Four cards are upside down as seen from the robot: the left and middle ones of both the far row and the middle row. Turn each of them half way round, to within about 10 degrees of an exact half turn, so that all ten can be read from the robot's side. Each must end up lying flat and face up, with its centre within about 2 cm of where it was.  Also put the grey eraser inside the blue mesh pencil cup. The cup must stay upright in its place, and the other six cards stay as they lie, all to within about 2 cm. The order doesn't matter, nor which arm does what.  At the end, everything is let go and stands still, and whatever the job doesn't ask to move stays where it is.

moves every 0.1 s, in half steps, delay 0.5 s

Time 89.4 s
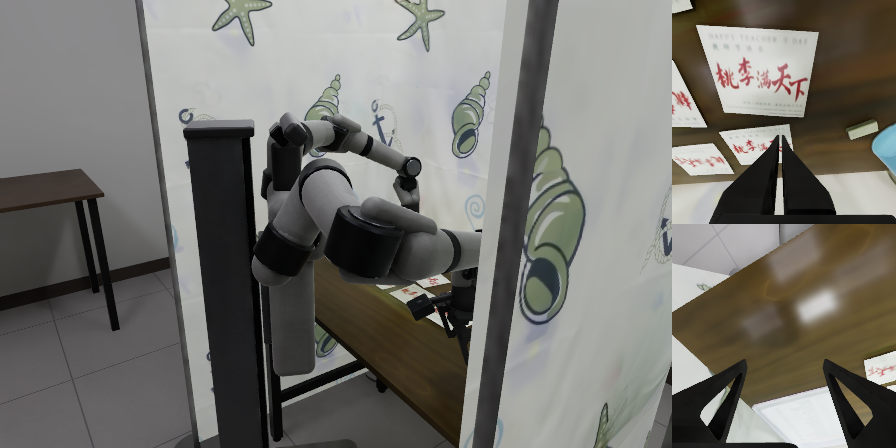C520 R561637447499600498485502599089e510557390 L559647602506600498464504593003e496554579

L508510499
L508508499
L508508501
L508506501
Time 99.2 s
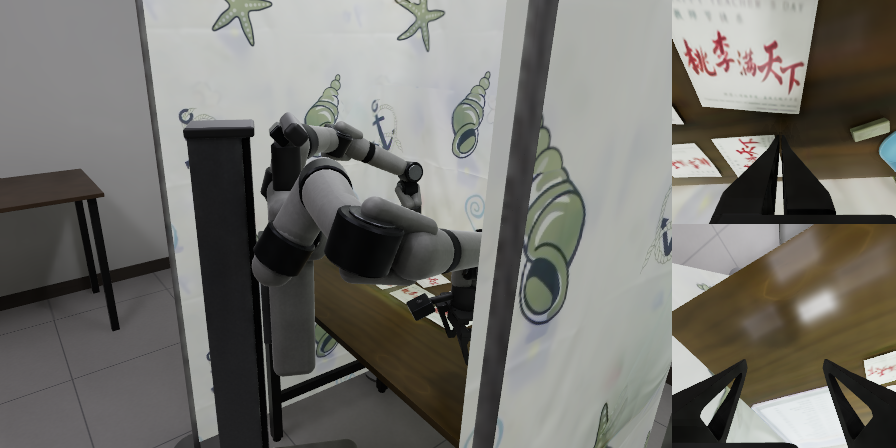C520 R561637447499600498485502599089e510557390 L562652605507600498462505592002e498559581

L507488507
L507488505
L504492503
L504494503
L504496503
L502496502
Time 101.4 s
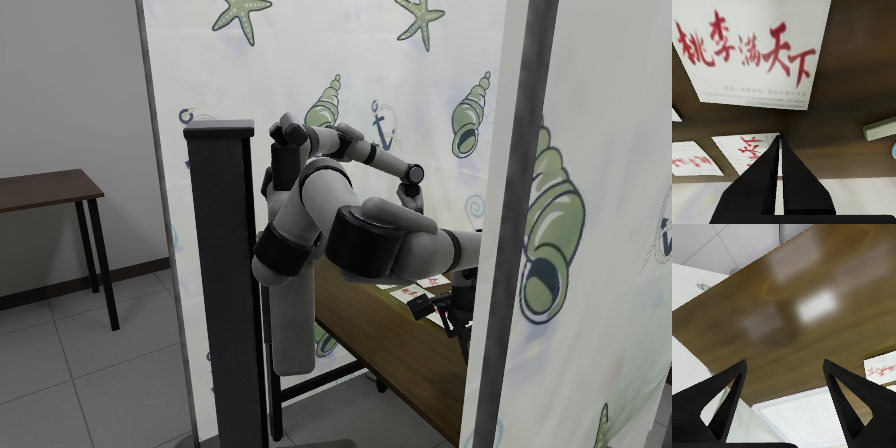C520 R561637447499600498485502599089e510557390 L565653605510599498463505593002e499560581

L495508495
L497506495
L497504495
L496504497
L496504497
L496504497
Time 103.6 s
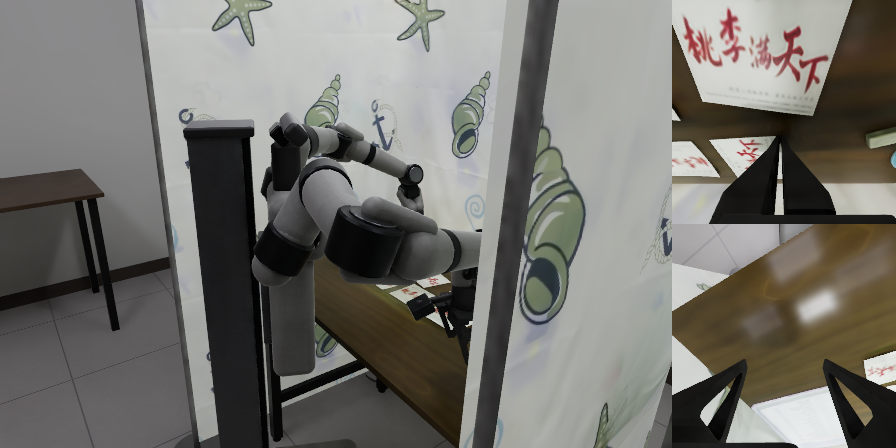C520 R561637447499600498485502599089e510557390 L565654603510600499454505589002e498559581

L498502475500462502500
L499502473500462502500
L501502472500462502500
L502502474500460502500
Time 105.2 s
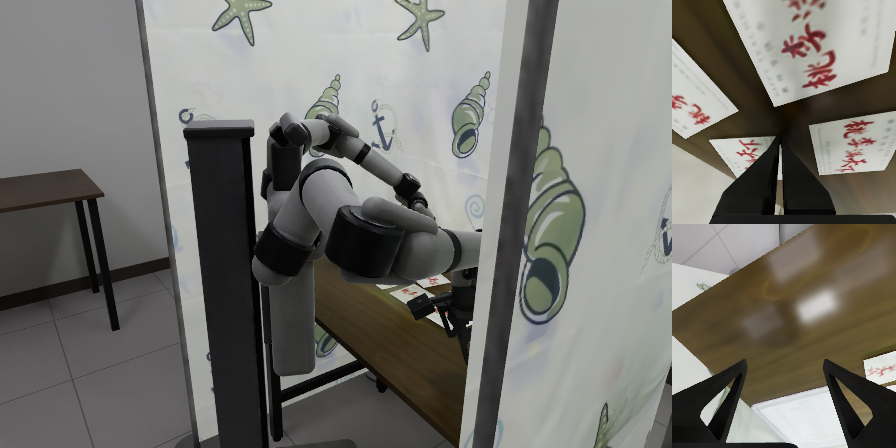C520 R561637447499600498485502599089e510557390 L570654587506599509400507493002e492553580

L509496493498486500500
L507492497
L506482501
L506474501
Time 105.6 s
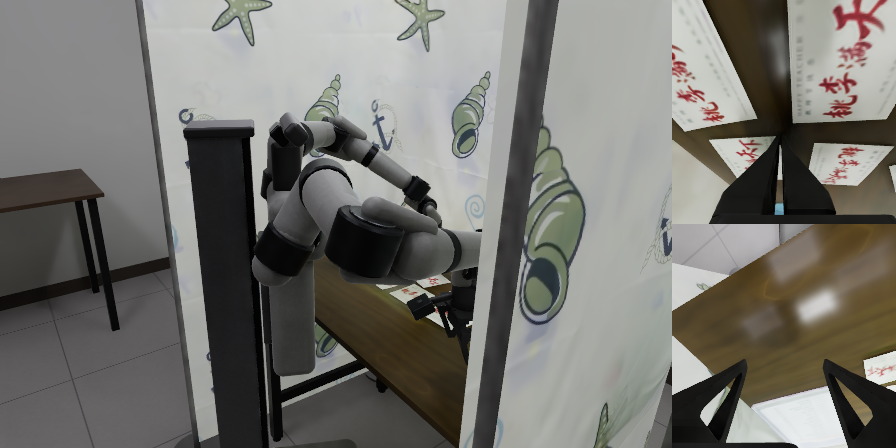C520 R561637447499600498485502599089e510557390 L572654583503599510406506467002e497554579

L508474501
L508478503
L509480508
L511480508
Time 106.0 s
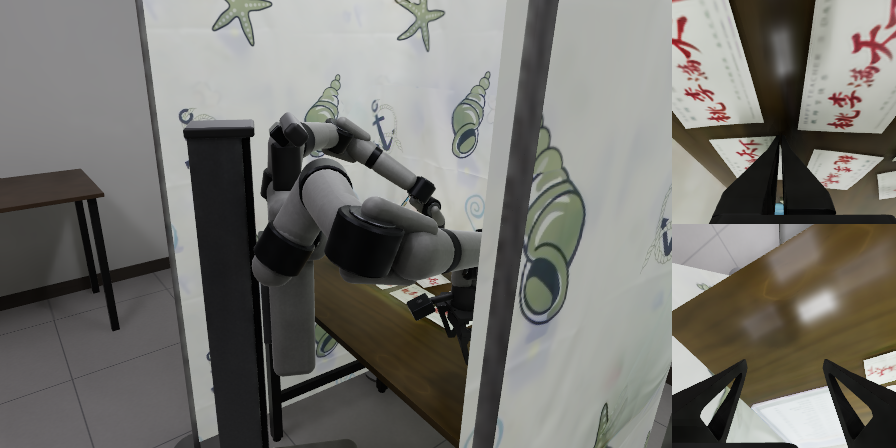C520 R561637447499600498485502599089e510557390 L573654582501600509409505459002e499555578

L509484506
L505490505
L504494503
L504494503
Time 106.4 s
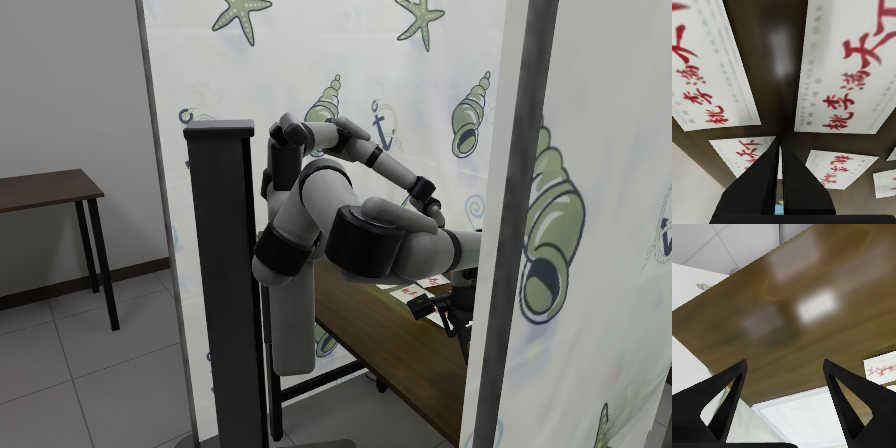C520 R561637447499600498485502599089e510557390 L573653581501600509409504459002e499555578

L502496502
hold
hold
hold
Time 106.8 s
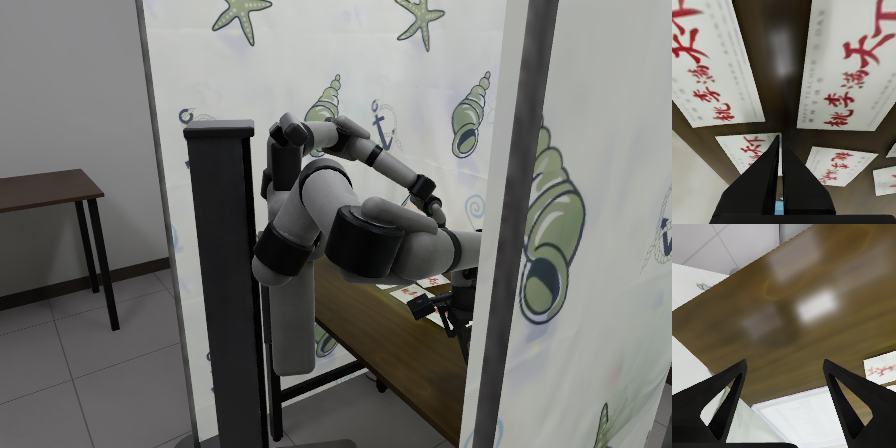C520 R561637447499600498485502599089e510557390 L574652581502600509409505459002e499554578

L511494496494504497500
L522490492489506492500
L526488492487506492500
L519494497489504494500
L511500496490504496500
L509500495492502497500
L507504497
L502512500
L500514498
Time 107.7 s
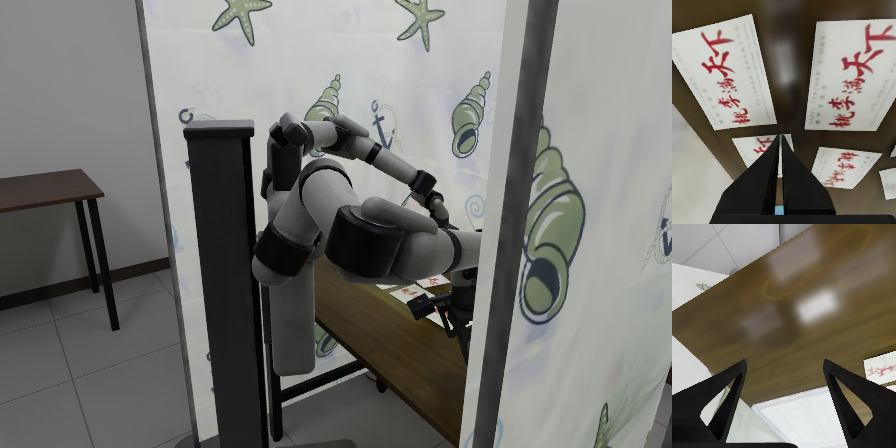C520 R561637447499600498485502599089e510557390 L578649580507600503407507463002e498554578

L502510498
L502504498
L504502499
L502502498
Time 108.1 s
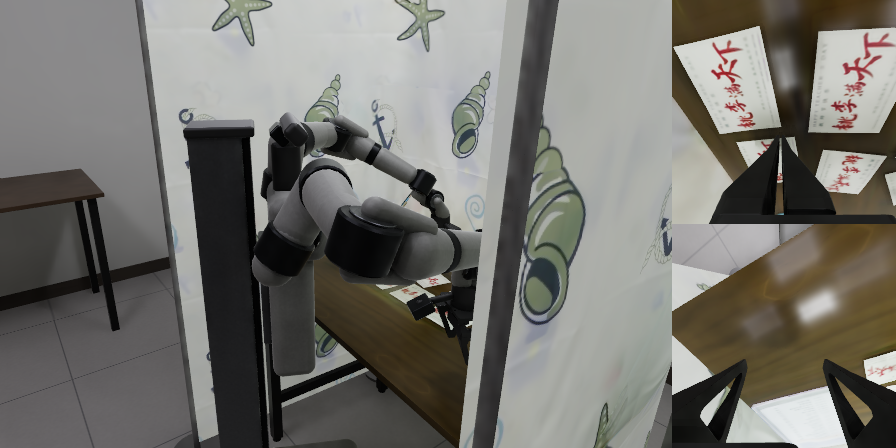C520 R561637447499600498485502599089e510557390 L579650580508600499407507464002e498555579

hold
hold
L504500499
hold
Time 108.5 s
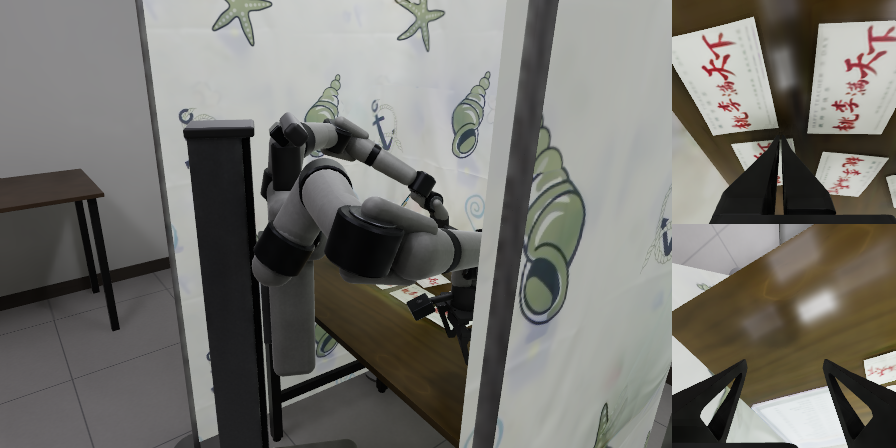C520 R561637447499600498485502599089e510557390 L578651580507600499407506463002e498555579

hold
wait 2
L503504494
L508508491
L508510487
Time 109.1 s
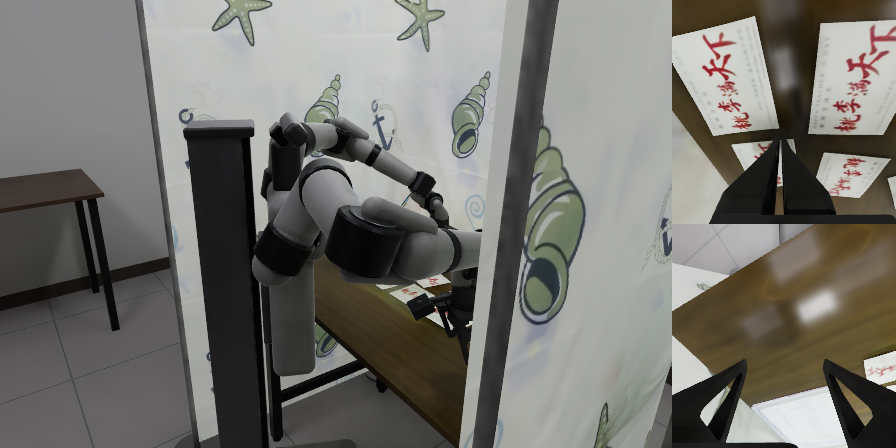C520 R561637447499600498485502599089e510557390 L579651580507600499407506463002e498556579

L505508493
L502508498
L499508504
L498508502
L498506502
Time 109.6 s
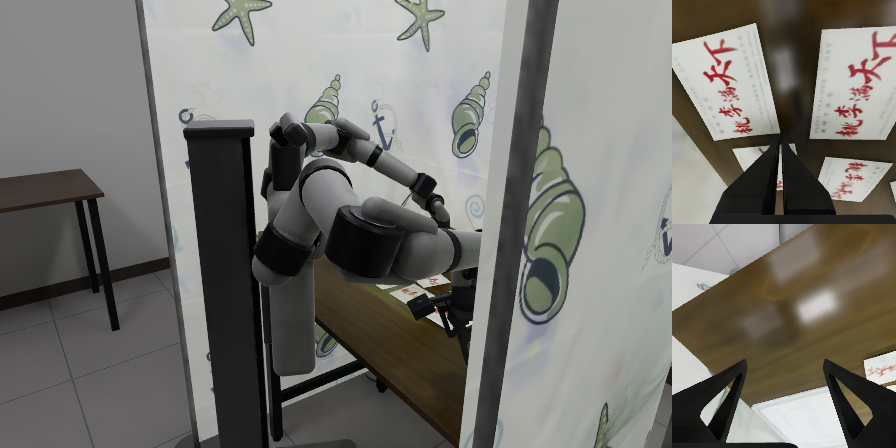C520 R561637447499600498485502599089e510557390 L580652579508600498407507464002e499556579

L498506502
L498508502
L496508501
L496508501
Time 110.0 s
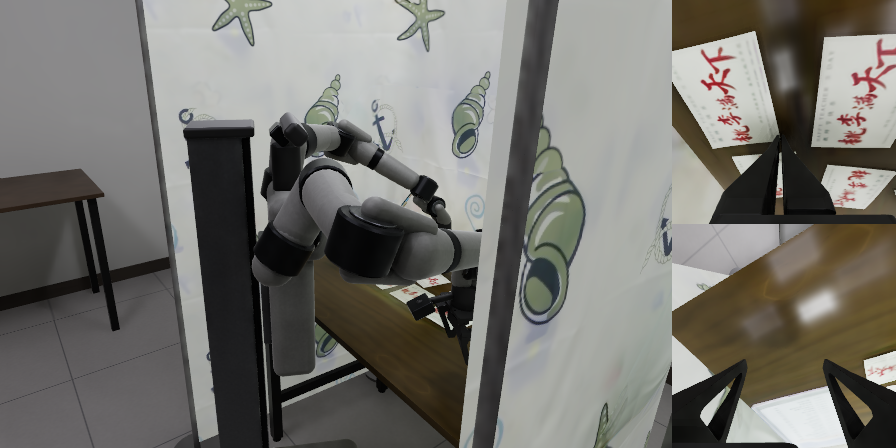C520 R561637447499600498485502599089e510557390 L580654578508600498407507464002e500557579

L494508501
L494508501
L494508501
L496506499
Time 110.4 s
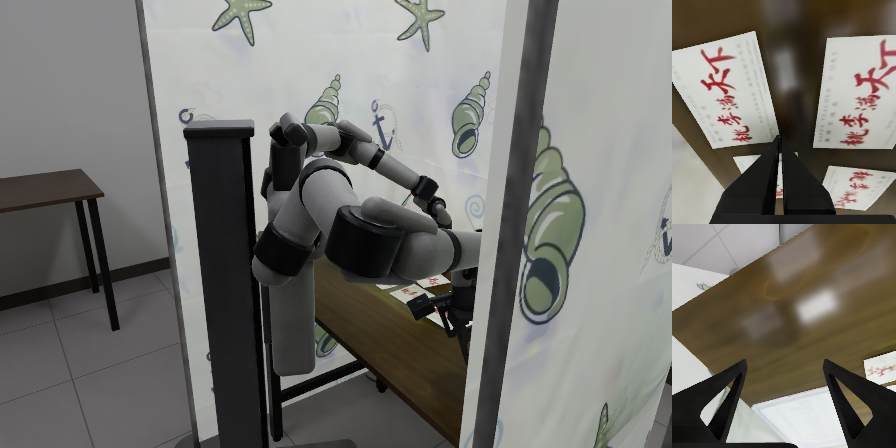C520 R561637447499600498485502599089e510557390 L581654578509600498407507464002e500558579

L496504499
L496502499
L496502499
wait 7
L494502499
L490504498
L484504497500496500500
L479504494500494502500
L475504492499494504500
L477502494
L481498493
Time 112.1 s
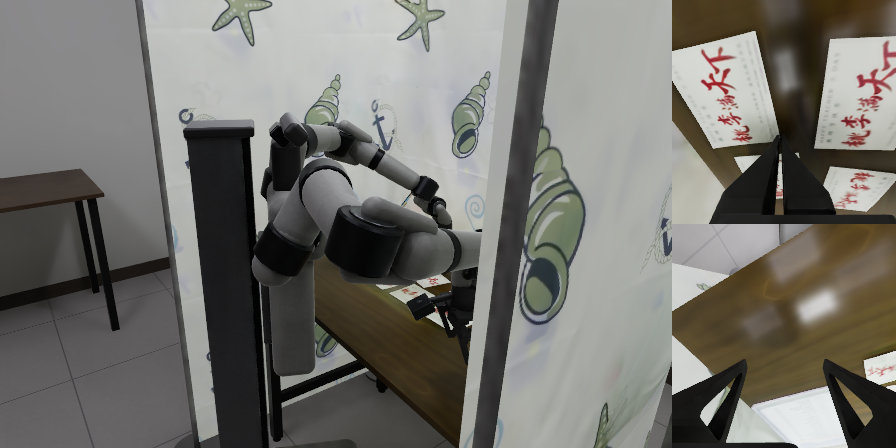C520 R561637447499600498485502599089e510557390 L581654578509600498407508463002e500558579

L485492495
L488484498
L490476498
L496478501
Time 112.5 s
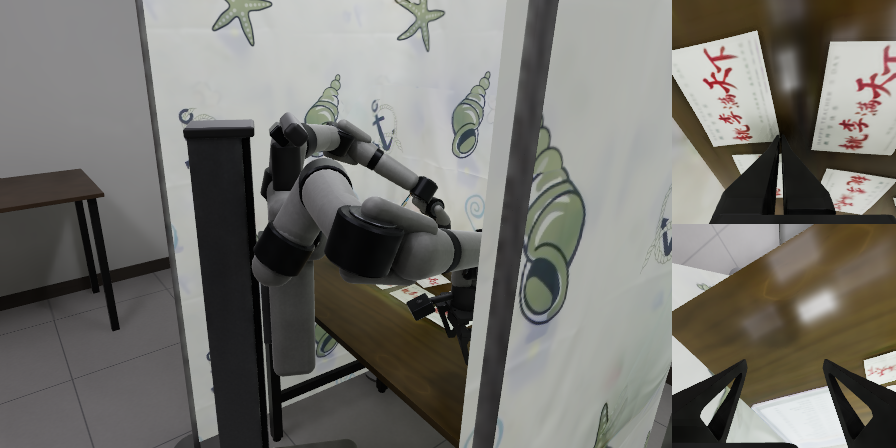C520 R561637447499600498485502599089e510557390 L580654577511599500409510461002e500557579

L500482502
L502484502
L502486502
L500486502
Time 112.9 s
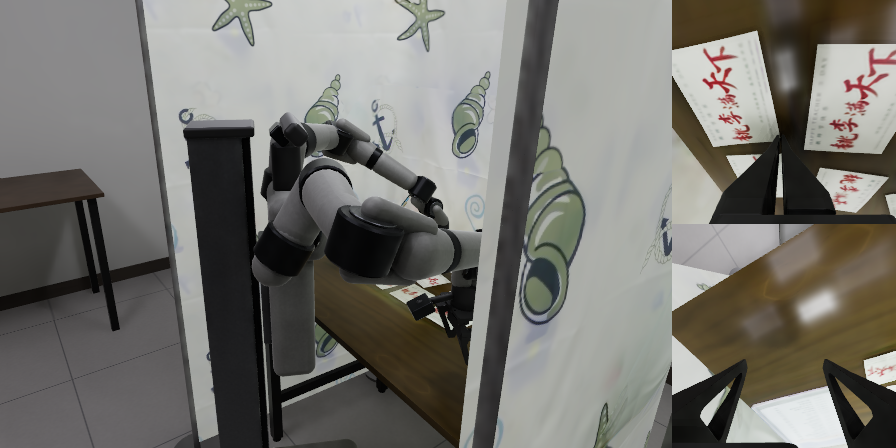C520 R561637447499600498485502599089e510557390 L578654576509600499408508461002e499557579

L500488502
L500494502
hold
hold
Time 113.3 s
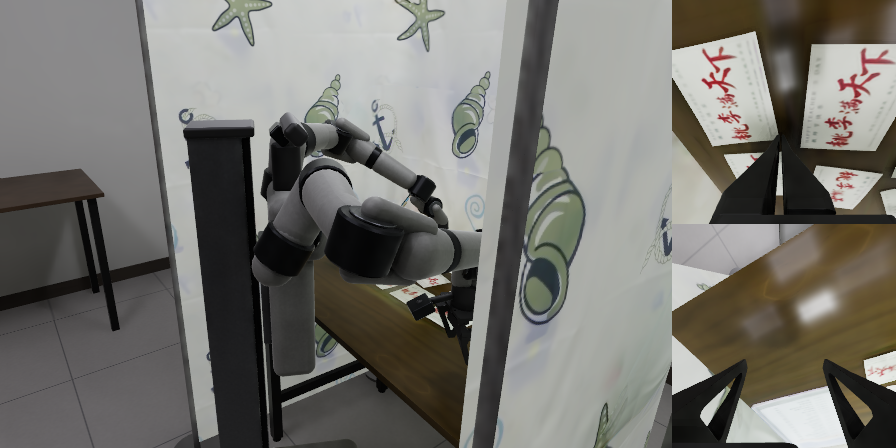C520 R561637447499600498485502599089e510557390 L578653576508600499408507461002e499556579

hold
L480488511500496500500
L460478519498492500500
L446472533498490500500
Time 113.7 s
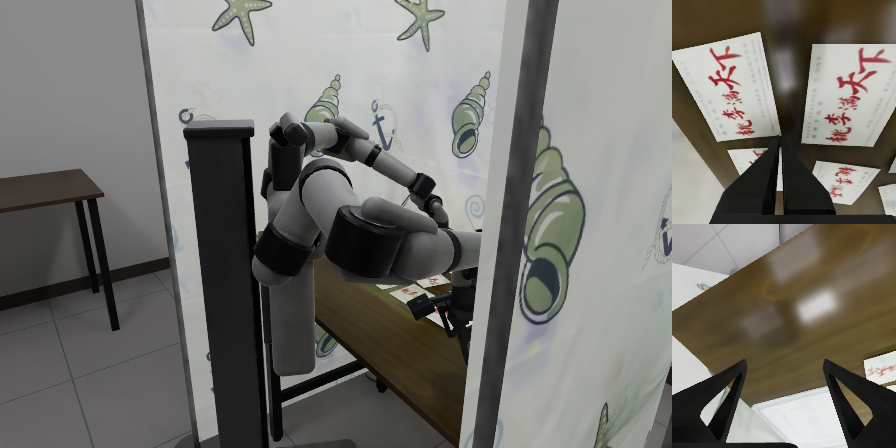C520 R561637447499600498485502599089e510557390 L578652576509600499408508461002e497555579

L442470541500488498500
L445476535500490498500
L446482533500490498500
L441488537498490500500
L443492535498490498500
L443494535498490498500
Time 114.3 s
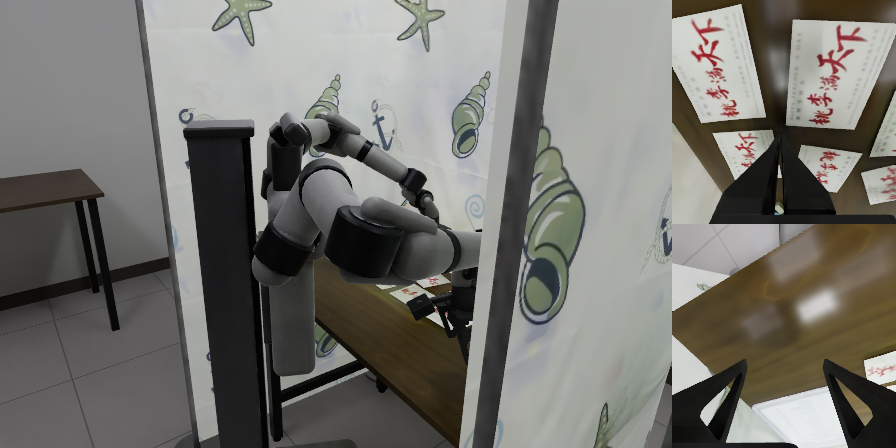C520 R561637447499600498485502599089e510557390 L569649580508600498410506456002e491552581

L444494529498490498500
L448494532498490498500
L448496534498490498500
L448500532498492498500
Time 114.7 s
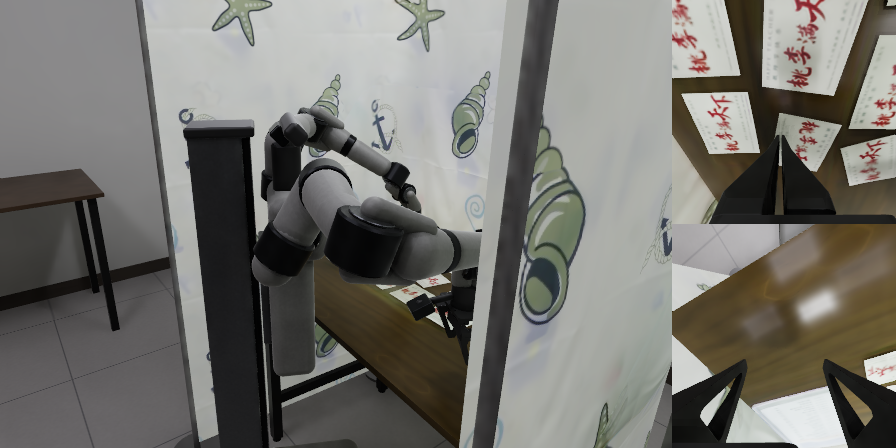C520 R561637447499600498485502599089e510557390 L557647587506600498414504450002e480548582

L450502530500492498500
L468498519
L479498515501498496500
L481498515501498496500
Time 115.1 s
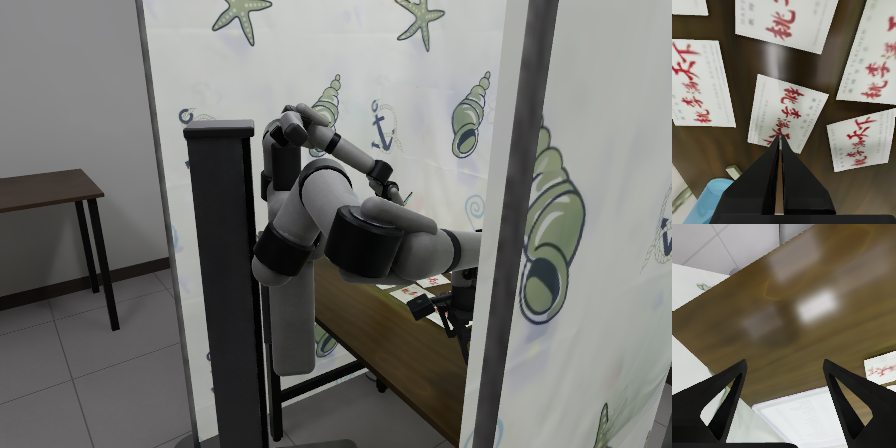C520 R561637447499600498485502599089e510557390 L545646593506600497418503443002e470547582

L479502517
L483500515502498498500
L492498509
L499504506
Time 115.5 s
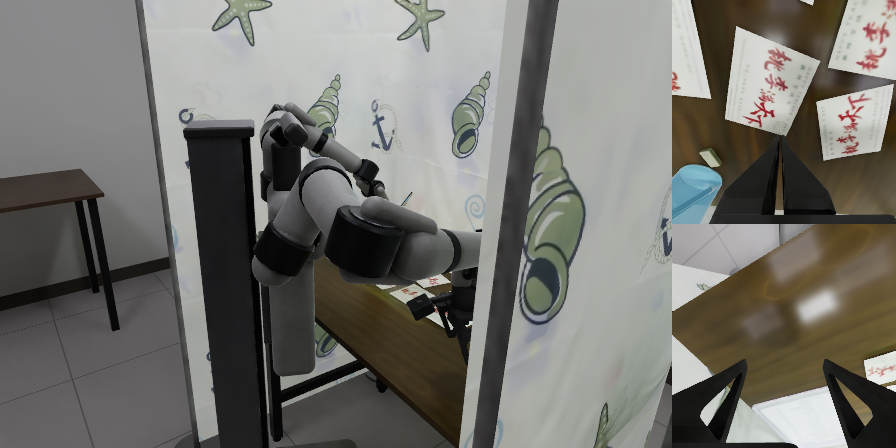C520 R561637447499600498485502599089e510557390 L536647598506600496421502438002e462546581

L504510503
L506514503
L502512502
L502510502
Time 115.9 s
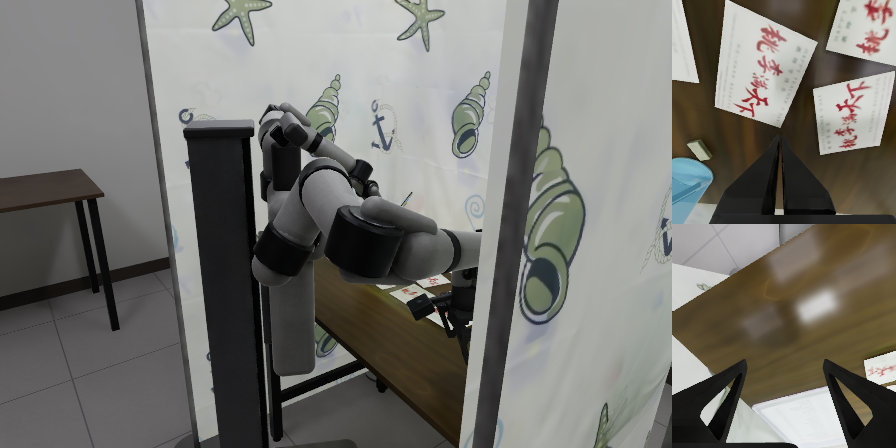C520 R561637447499600498485502599089e510557390 L531648600506600495423501436002e459546581

L503510505
L503508505
L502504502
L504500503
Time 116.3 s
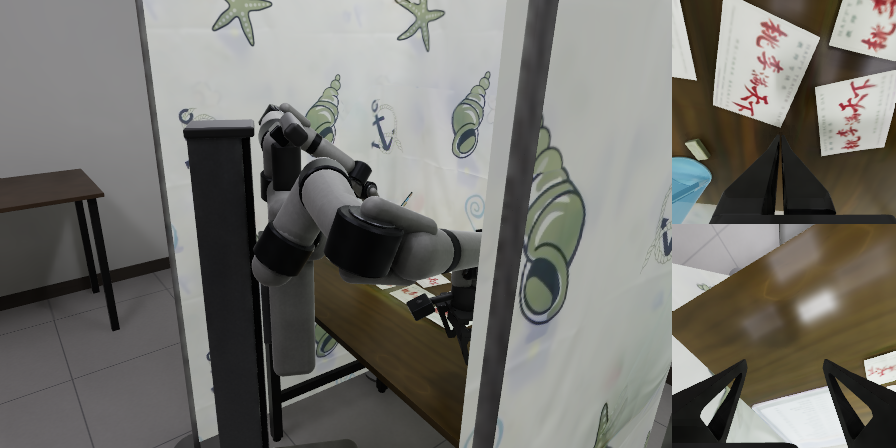C520 R561637447499600498485502599089e510557390 L531649600507600496423503436002e459546581

L504500503
L504500503
L504500503
hold
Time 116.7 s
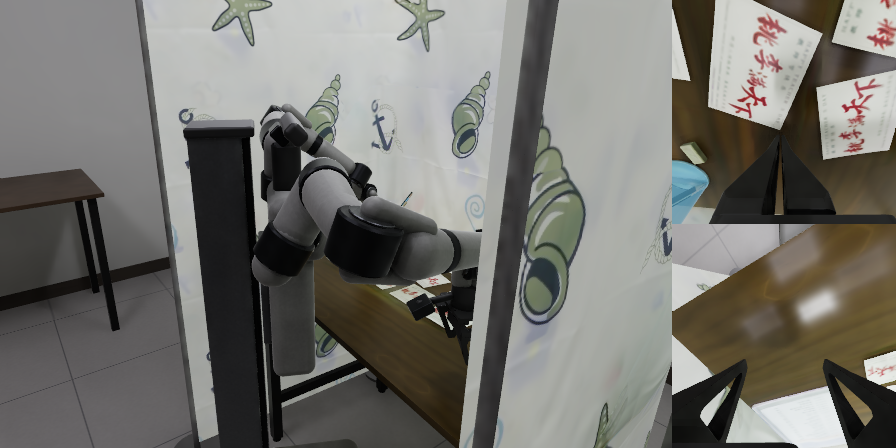C520 R561637447499600498485502599089e510557390 L531651600507600496423503436002e460547581

hold
hold
L502504498
L503510496
L503512494
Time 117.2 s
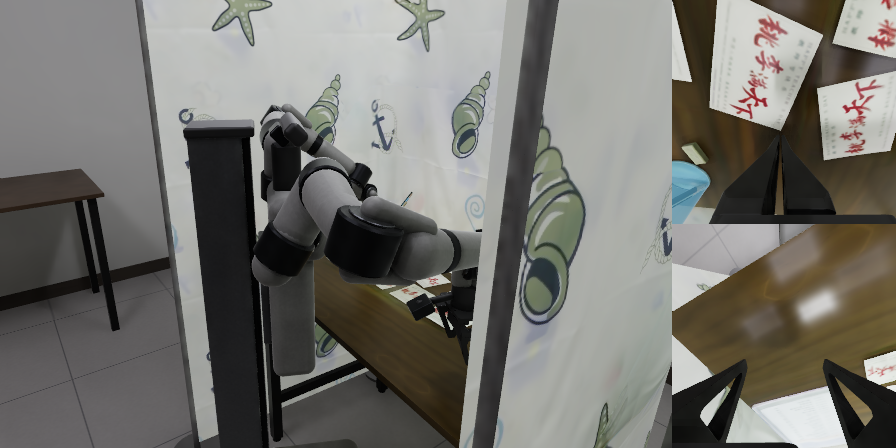C520 R561637447499600498485502599089e510557390 L531651600507600496423503437002e460547581

L501510496
L500508498
L498508498
L500506498
L500504498
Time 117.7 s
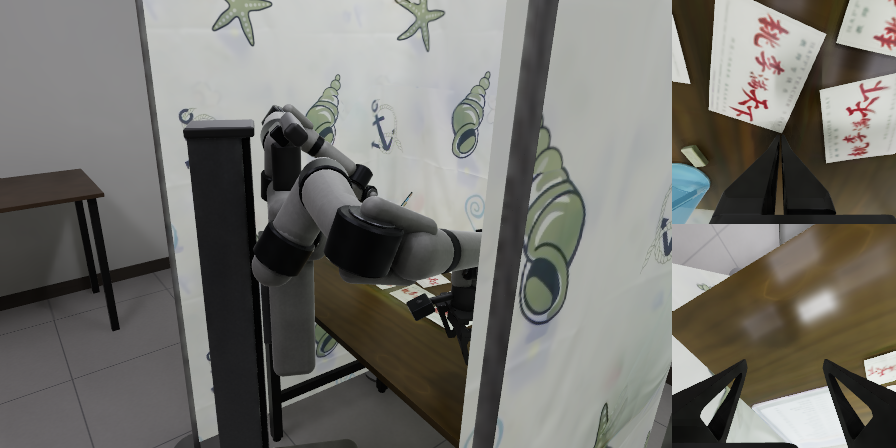C520 R561637447499600498485502599089e510557390 L532652600507600497422504437002e461547582

L498506498
L499506496
L497504495
L497504495
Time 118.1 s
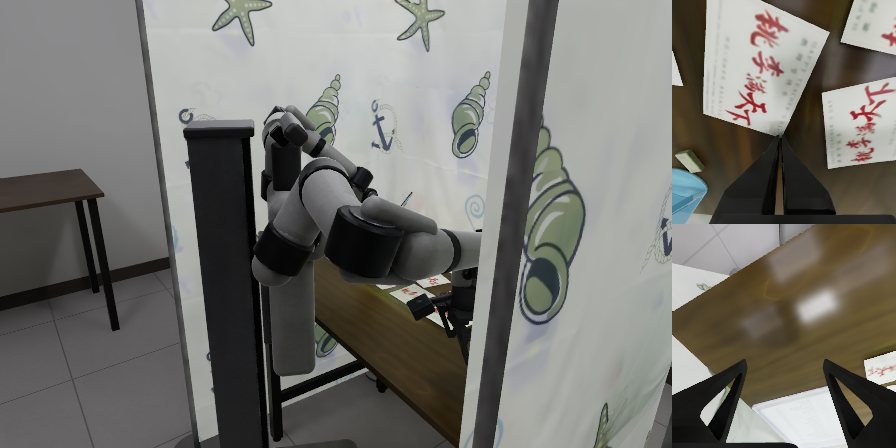C520 R561637447499600498485502599089e510557390 L532654600507600497422504437002e462548582

L497504495
L497504495
L497504495
L497504495
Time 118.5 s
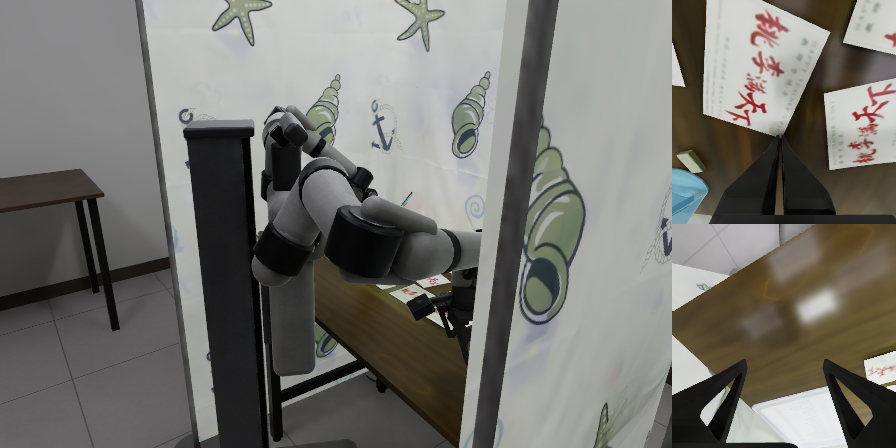C520 R561637447499600498485502599089e510557390 L532654600508600497422505437002e463548582

L497504495
L497504495
L497504495
L497504495
L496504497
L497504495
L497504504498506502500
L498504510500512502500
L498504522500520502500
L499504530500524502500
L497504538502526502500
L497504538501528504500
L498504536501530504500
L500504536501532504500
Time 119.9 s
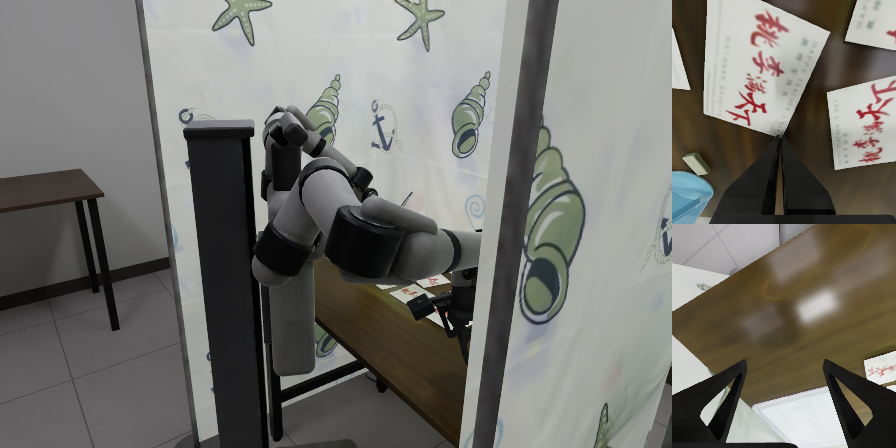C520 R561637447499600498485502599089e510557390 L533654601509599496419505441002e463548582

L500504533501534504500
L500504533501536504500
L501504527501540504500
L502504525502540502500
